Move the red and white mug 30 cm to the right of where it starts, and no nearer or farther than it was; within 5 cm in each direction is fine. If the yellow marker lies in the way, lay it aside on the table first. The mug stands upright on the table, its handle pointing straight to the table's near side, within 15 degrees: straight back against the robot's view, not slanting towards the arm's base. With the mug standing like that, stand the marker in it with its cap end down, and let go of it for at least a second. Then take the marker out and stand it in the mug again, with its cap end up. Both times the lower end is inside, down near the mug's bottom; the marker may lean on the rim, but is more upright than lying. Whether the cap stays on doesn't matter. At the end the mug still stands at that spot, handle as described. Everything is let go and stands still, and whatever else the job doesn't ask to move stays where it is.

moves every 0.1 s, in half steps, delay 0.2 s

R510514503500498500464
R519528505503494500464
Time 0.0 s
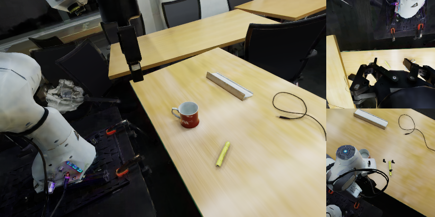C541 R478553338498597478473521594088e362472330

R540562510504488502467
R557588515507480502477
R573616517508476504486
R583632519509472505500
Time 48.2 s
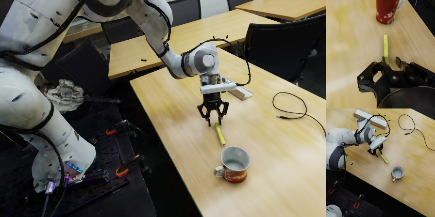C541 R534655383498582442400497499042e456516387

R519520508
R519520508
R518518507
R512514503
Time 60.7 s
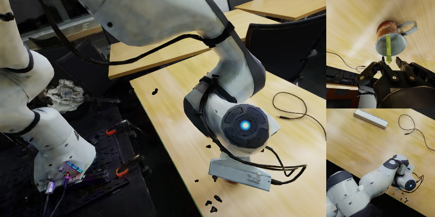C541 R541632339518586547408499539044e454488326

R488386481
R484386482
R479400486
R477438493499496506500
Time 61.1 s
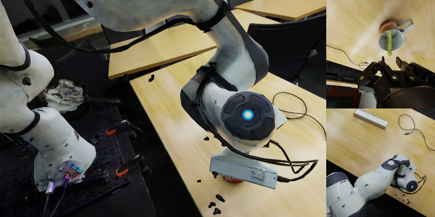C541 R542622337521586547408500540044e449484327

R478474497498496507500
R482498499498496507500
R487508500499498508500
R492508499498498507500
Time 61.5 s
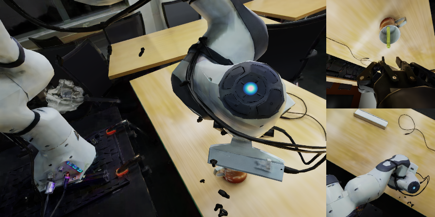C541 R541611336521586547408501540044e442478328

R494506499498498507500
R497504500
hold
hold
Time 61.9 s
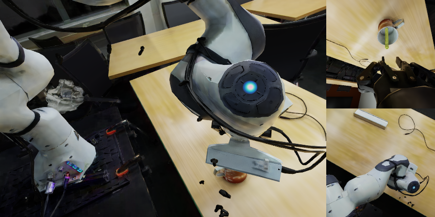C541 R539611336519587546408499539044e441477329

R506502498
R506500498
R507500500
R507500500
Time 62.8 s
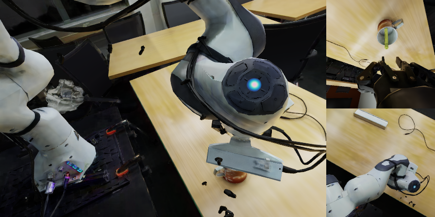C541 R539611336518587546408498539044e442477329

hold
hold
hold
hold
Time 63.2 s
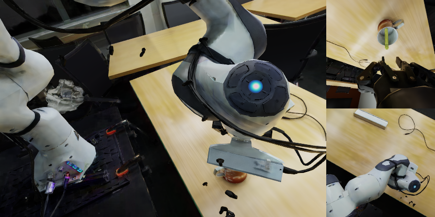C541 R540612335518587546408498539044e442478329

hold
hold
hold
hold
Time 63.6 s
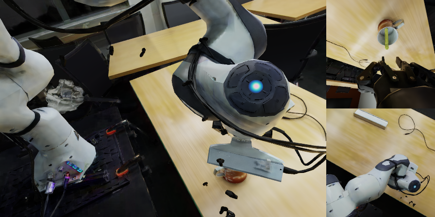C541 R540612336518587546408498539044e442478329

hold
hold
hold
hold
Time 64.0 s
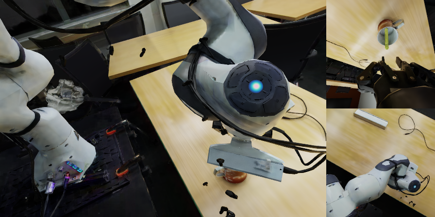C541 R540612336518587546408498539044e442478329

hold
hold
hold
hold
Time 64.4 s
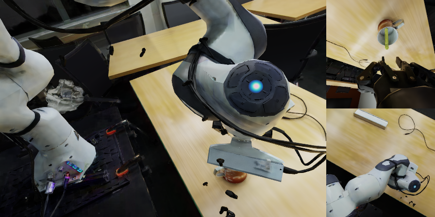C541 R540612336518587546408498539044e442478329

done
